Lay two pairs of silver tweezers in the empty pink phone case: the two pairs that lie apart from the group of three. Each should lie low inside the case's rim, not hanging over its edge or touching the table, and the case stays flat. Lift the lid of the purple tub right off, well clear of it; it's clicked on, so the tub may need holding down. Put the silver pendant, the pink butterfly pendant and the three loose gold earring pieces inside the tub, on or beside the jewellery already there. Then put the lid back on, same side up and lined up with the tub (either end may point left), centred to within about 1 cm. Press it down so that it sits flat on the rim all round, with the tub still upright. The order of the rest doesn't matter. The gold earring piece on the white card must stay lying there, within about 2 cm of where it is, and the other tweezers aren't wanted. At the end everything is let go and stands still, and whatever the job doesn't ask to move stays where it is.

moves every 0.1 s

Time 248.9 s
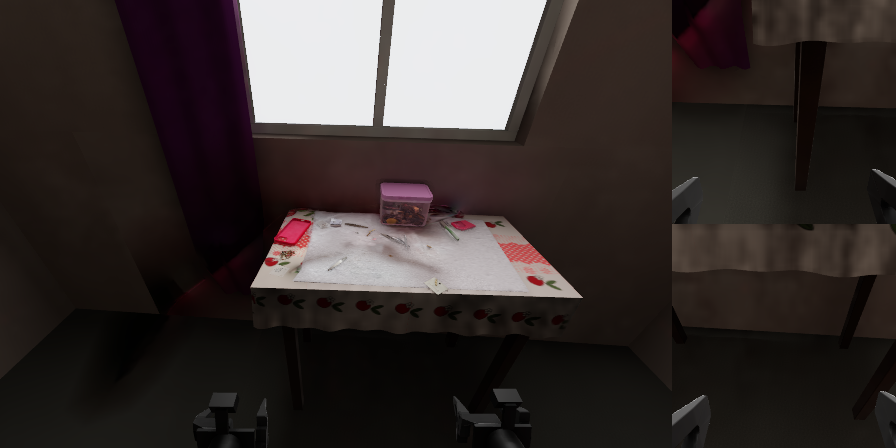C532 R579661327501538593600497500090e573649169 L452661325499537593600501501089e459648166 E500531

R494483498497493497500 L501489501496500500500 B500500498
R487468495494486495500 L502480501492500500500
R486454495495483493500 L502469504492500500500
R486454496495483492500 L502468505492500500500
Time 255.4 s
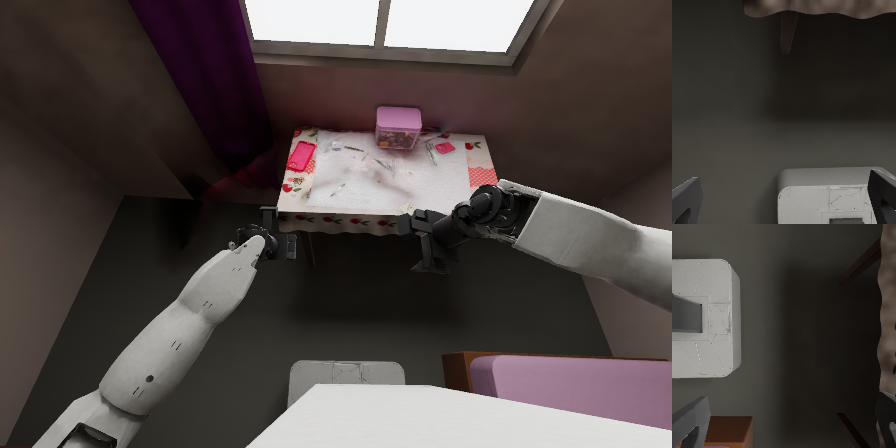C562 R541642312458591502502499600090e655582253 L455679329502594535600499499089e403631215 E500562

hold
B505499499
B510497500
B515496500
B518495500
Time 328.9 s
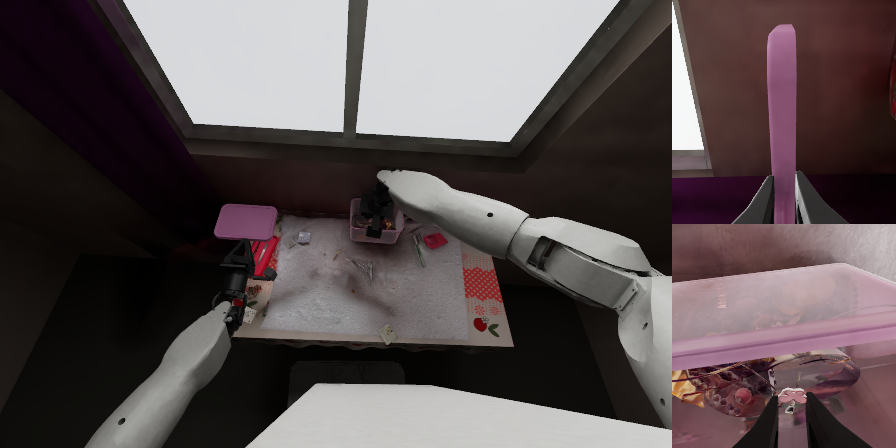C563 R530704359492599507402491518015e604613280 L435685332508501600500600499012e402633186 E500562

R499507501498500498500
R499506501498500498500
R500506500
R500505499499500498500
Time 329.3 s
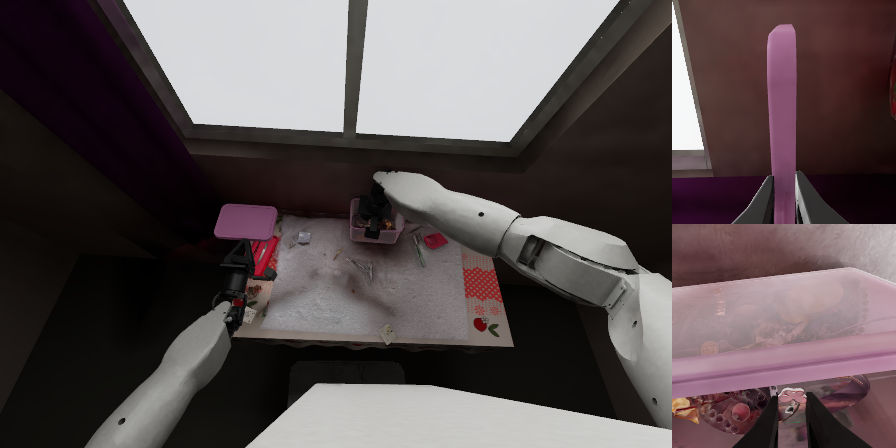C563 R529707359494600505402494518015e601614281 L435685332508501600500600499012e402633186 E500562

R500505500499500498500
R500503500
hold
hold
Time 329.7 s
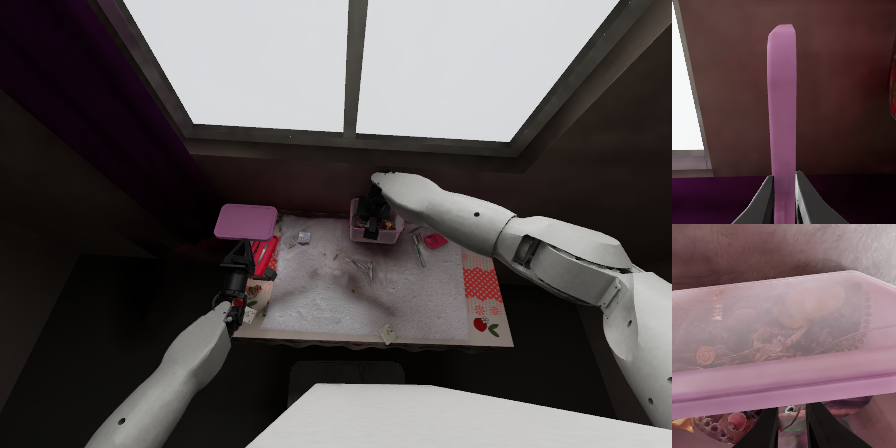C563 R529708359496600504402495518015e599614282 L435685332508501600500600499012e402633186 E500562

hold
R501499501
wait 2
R500498500
hold
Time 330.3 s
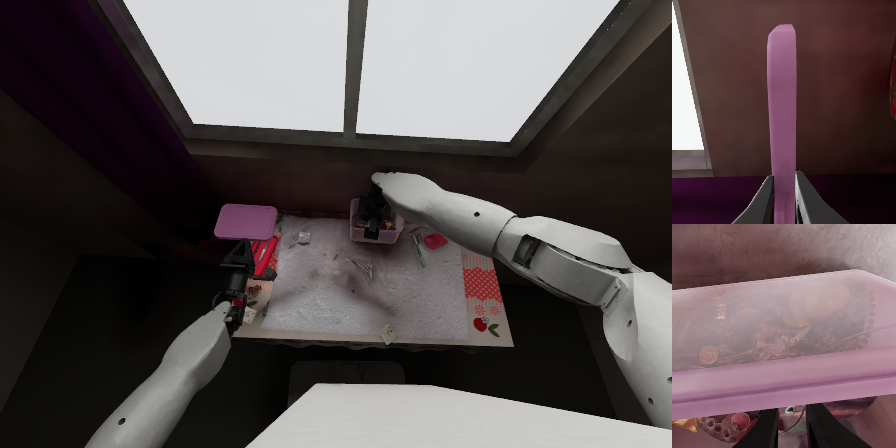C563 R530709359496600504402495518015e599614282 L435685332508501600500600499012e402633186 E500562

R500499500500500500514
R500499500500500500509
R500499500
hold
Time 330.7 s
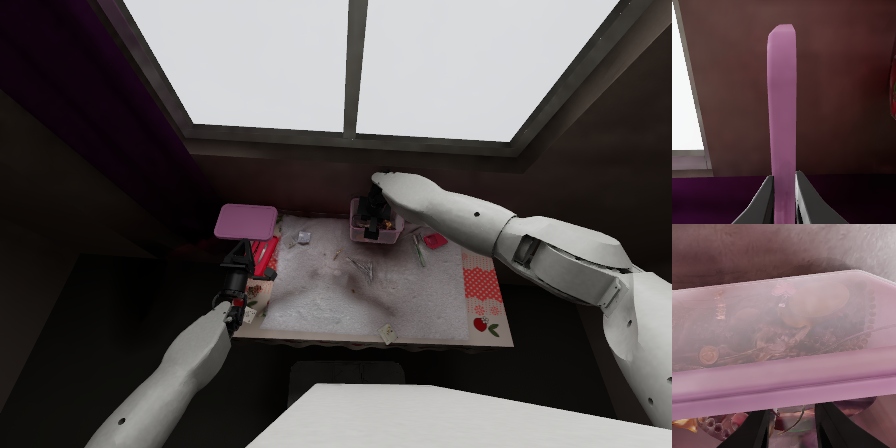C563 R530709359496600504402495518025e599614282 L435685332508501600500600499012e402633186 E500562

hold
hold
R499478500504500505500
R499476500504500506500
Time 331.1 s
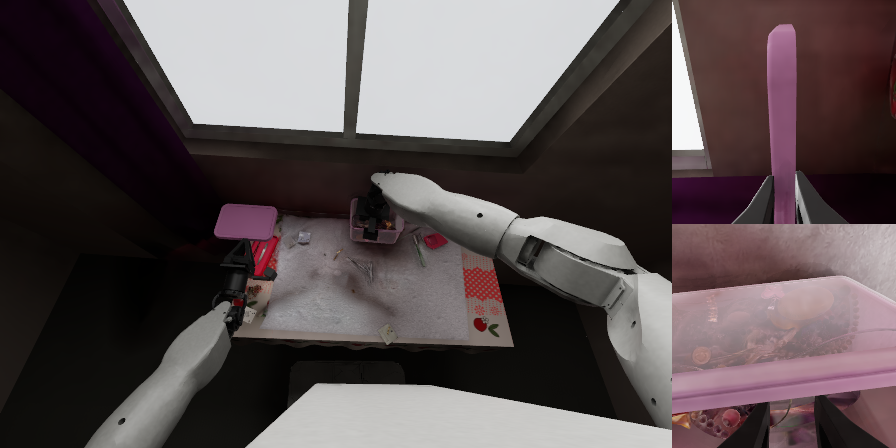C563 R528707358494600505402494517024e601614281 L435685332508501600500600499012e402633186 E500562

R503464502506500510500
R505461501507503510500
R499456496508505511500
R488475486502511505500
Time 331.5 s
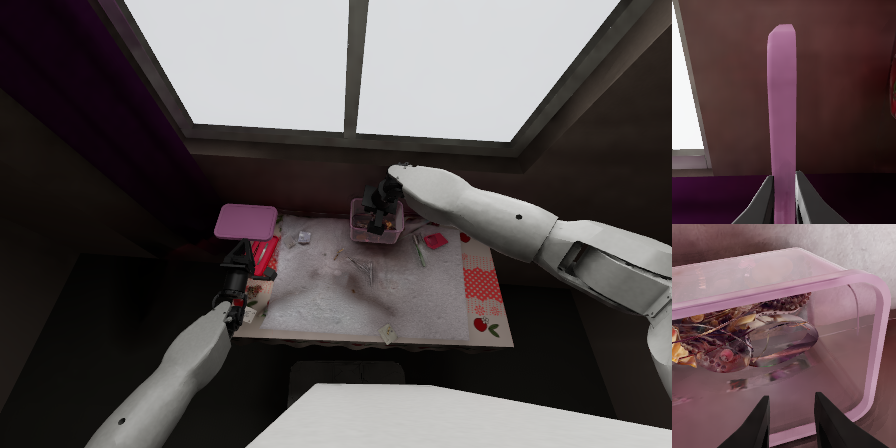C563 R528690359481597517405478522024e613611277 L435685332508501600500600499012e402633187 E500562

R478492475495515500500
R477502477495509500500
R471502477496508501500
R475500478495513499500
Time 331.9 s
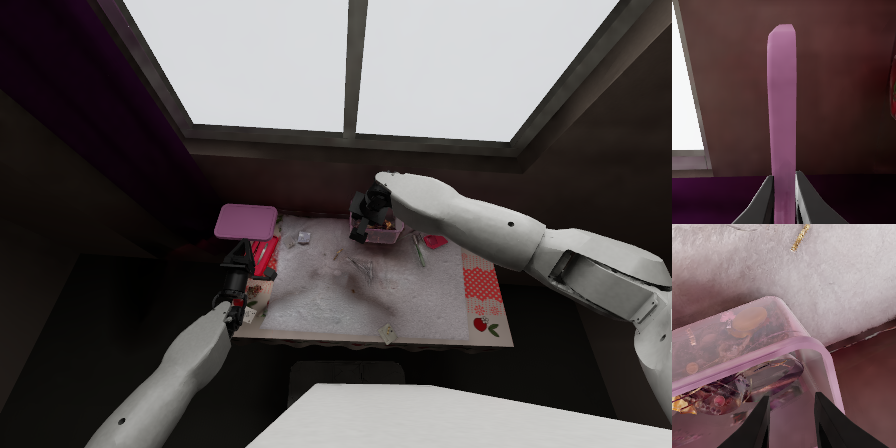C563 R519690350485598513410481539024e610615275 L435685332508501600500600499012e402633186 E500562

R482499485496510500500
R479503485497510500500e484514494
R478509481495515498500
R477516479493516497500
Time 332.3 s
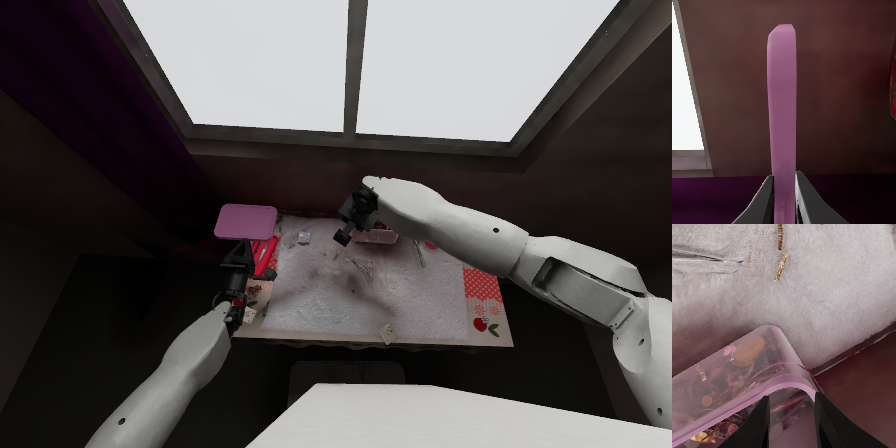C563 R512691345489599511419485557024e603619274 L435685332508501600500600499012e402633186 E500562

R478520481492515496500
R485523487493516495500
R488525490493516495500
R489526491493516495500
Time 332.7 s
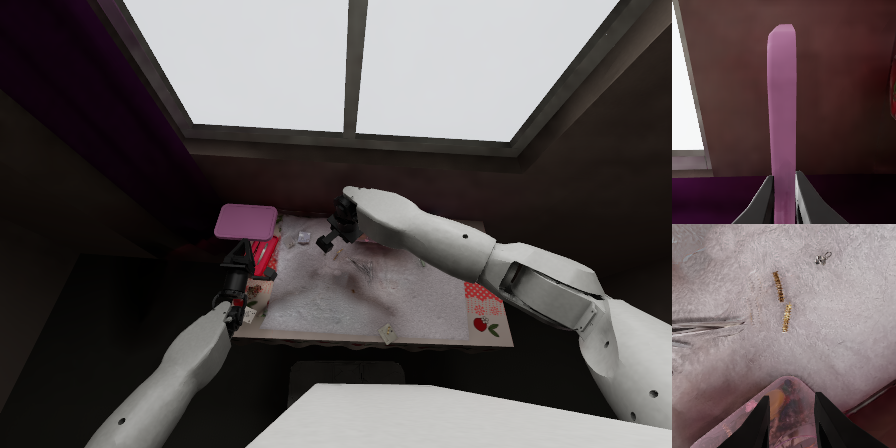C563 R507701340498600502433497574024e592625273 L435685332508501600500600499012e402633186 E500562

R489525491493515495500
R491515494496509497500
R494512497498504499500
R497513499
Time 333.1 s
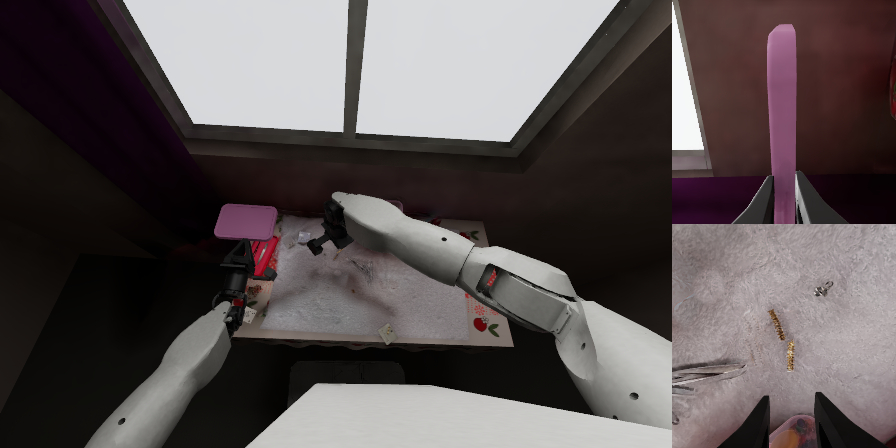C563 R504708338502600497442504581024e585627273 L435685332508501600500600499012e402633186 E500562

R501515500
R500513498499501500500
R500510498
R497508499500501500500
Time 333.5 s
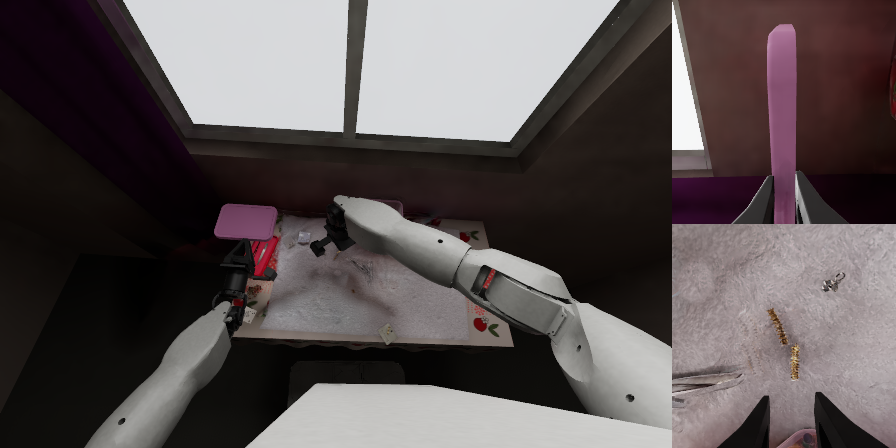C563 R505713338502600496443505582024e583628272 L435685332508501600500600499012e402633186 E500562

R497507499
R497507499
R499507499
R499505499499501500500
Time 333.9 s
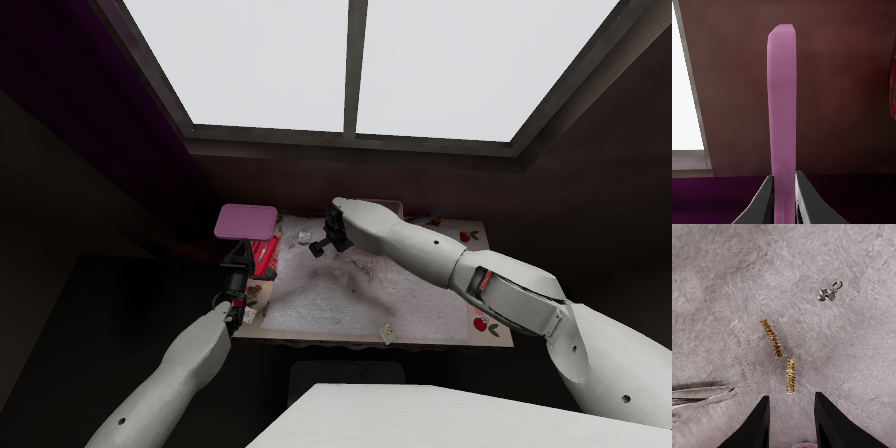C563 R505716338502600496444505583024e581629271 L435685332508501600500600499012e402633186 E500562

R499502499
hold
hold
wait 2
R499504499
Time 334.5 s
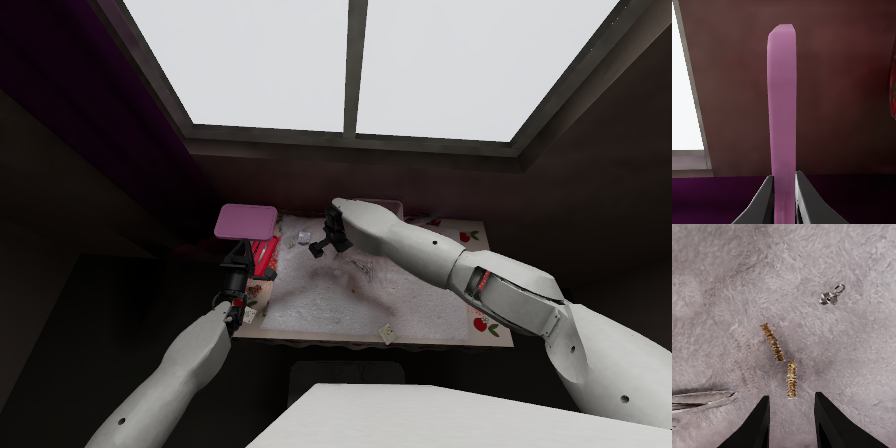C563 R504717338502600495444505583024e580629271 L435685332508501600500600499012e402633186 E500562

R500508499
R500509499
R499508499
R499506500
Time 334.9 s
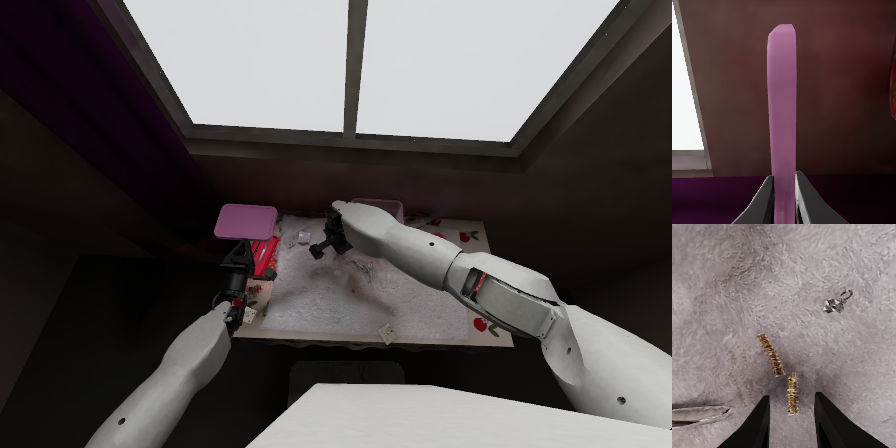C563 R504720337502600495445505583024e579630271 L435685332508501600500600499012e402633186 E500562

R499505500
R500506500
R500506499
R501504499
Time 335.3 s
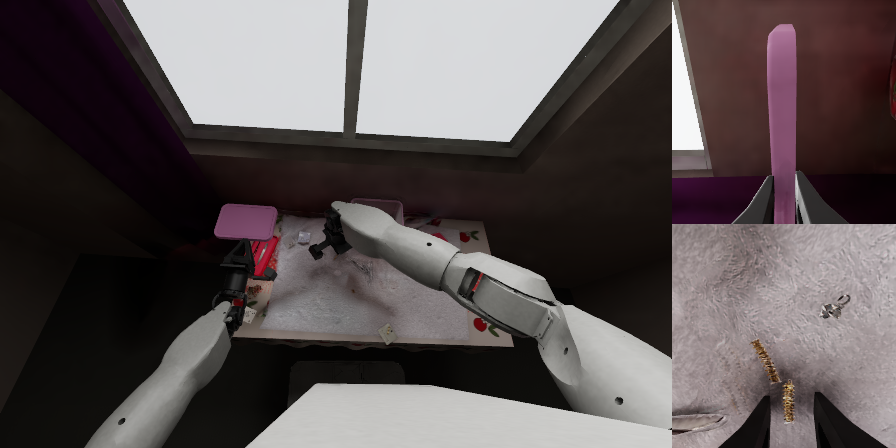C563 R504721338502600495445505583024e578630271 L435685332508501600500600499012e402633186 E500562

R501504499
R501504499
R501504499
R501504499
R501504499
R501504499
R501504499
R501504499501500499495
R501504499502500499495
R501504498501500499492
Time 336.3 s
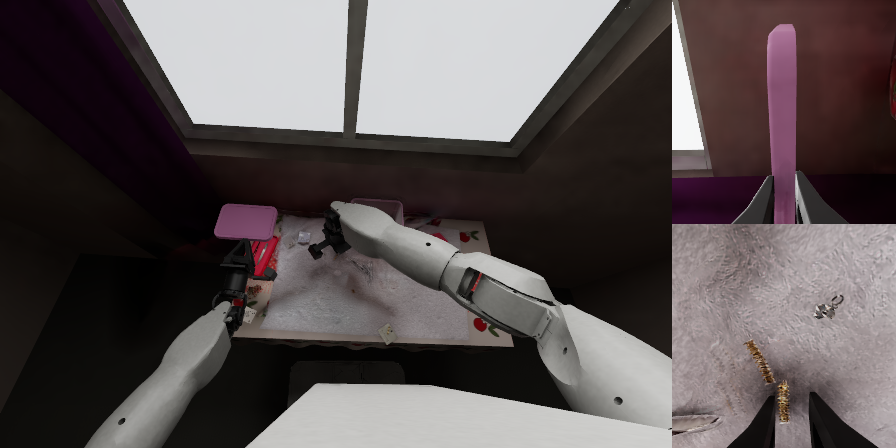C563 R504721338502600496445504583017e577630271 L435685332508501600500600499012e402633186 E500562

R502503497500499499492
R503503496499499499494
R503503496499500499495
R501501498500500500495
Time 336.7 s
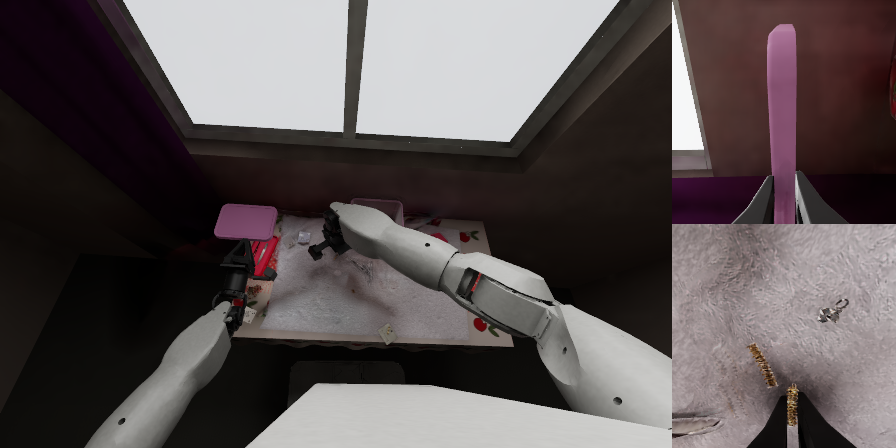C563 R504721338503600496444505583006e577630271 L435685332508501600500600499012e402633186 E500562

R501501498500500500495
hold
R499501499
R499501499
R499501499500500500506
R501482500501497501509
R503464502503495502500
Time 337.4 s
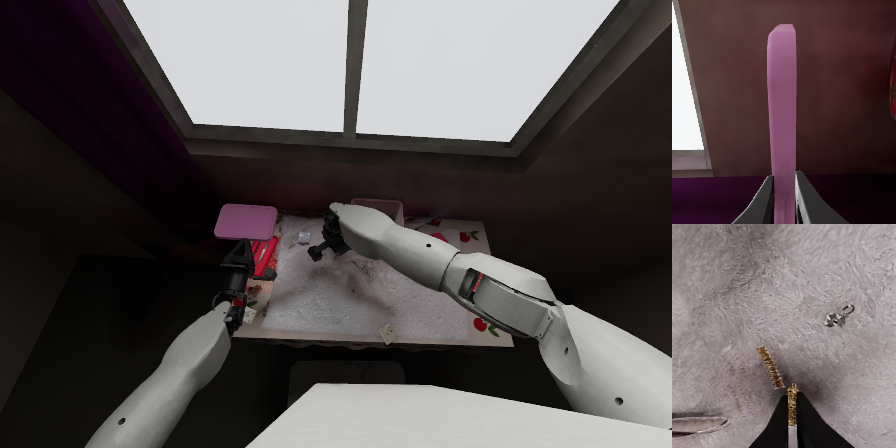C563 R503719336503600496442505581005e580630271 L435685332508501600500600499012e402633186 E500562

R507453508505490505500
R512453517507487506500
R514453521508485506500
R513454519509485506500
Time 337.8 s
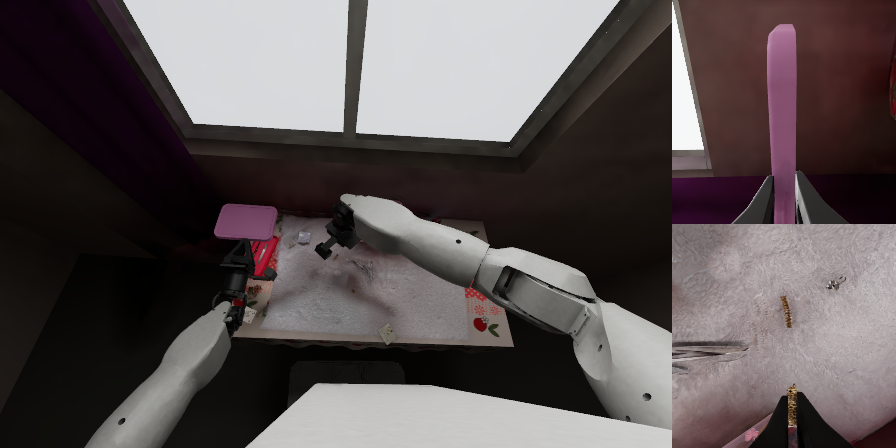C563 R506706337496600501429497570005e592626272 L435685332508501600500600499012e402633186 E500562

R513458519509485507500
R515461520508485507500
R521470523508485504500
R526477527508484502500
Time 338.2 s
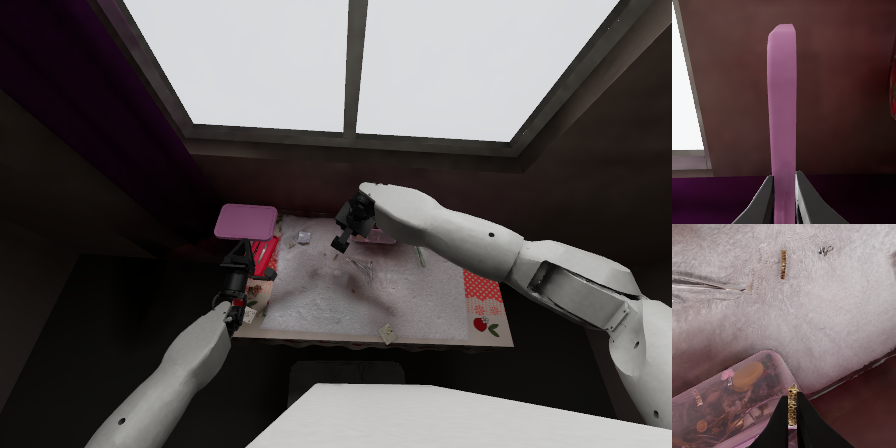C563 R512693343486599510414483549005e605620273 L435685332508501600500600499012e402633186 E500562

R528484531508484502500
R529489531507485502500
R520492522505491501500
R522495522505491500500
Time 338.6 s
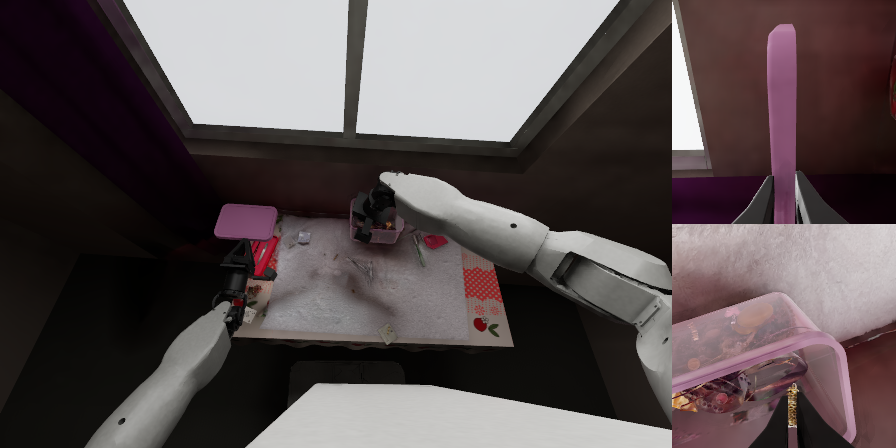C563 R522691352481597514407478530005e612614275 L435685332508501600500600499012e402633186 E500562

R523496525506486502500
R521509522502489497500
R518518519498496492500
R508516513498498493500e481504507
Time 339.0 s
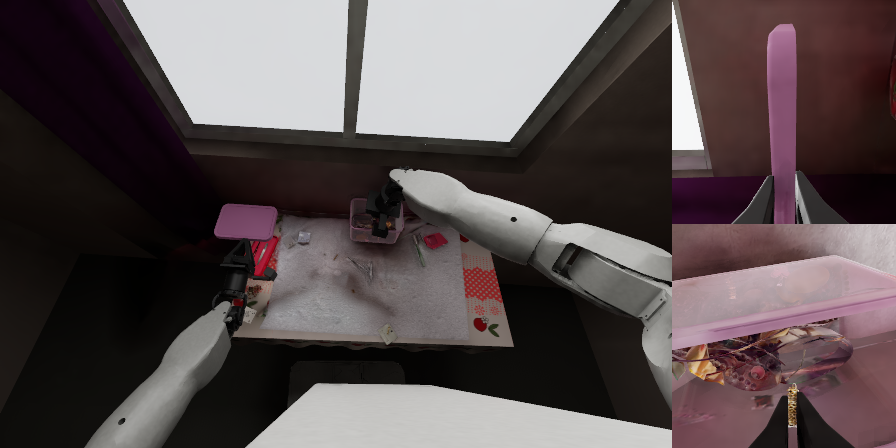C563 R532697358485598512403483520005e612612276 L435685332508501600500600499012e402633186 E500562

R491510506498498496500e478506506
R490511501497499497500
R495510503498500496500
R497508503498500497500
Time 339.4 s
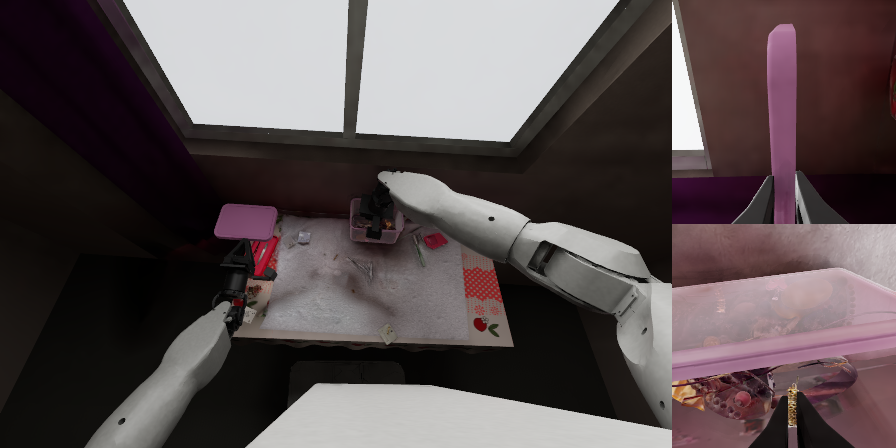C563 R529703358491599508402489518005e605615278 L435685332508501600500600499012e402633186 E500562

R497505504498499498500
R498503504499500498500
R497501504500500498500
R495500504500500499500
